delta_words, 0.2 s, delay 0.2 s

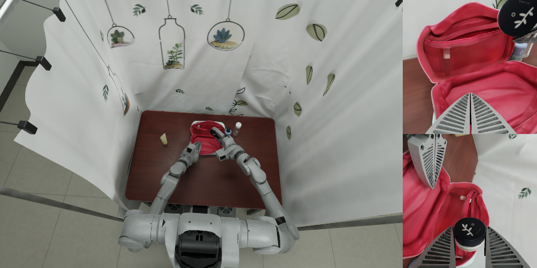R 107 1225 596, -48 41 77, -21 -91 35, 56. L 9 1345 573, 39 52 76, 89 1 -46, 0. Camera 1365, 2 90 43, 100 -2 0

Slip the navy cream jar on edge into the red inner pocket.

R left 35 up 18 away 19 tipaway 1 ccw 9 tipright 16 close 6 L down 3 near 2 tipaway 0
